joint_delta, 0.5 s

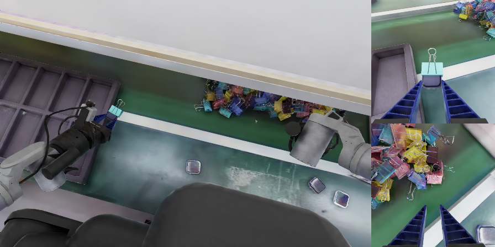R joints -77 -59 99 -92 -49 62 19, 444 -340 56, 37 -37 -85, -59 -80 9, 28. L joints 21 64 -16 -110 -4 8 33, 348 356 71, 79 -20 -57, -25 -97 0, 39. Camera 130 26 876, 31 8 -95, 25 -97 0

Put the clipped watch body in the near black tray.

R516506502550537466445499 L493482538553520517476461
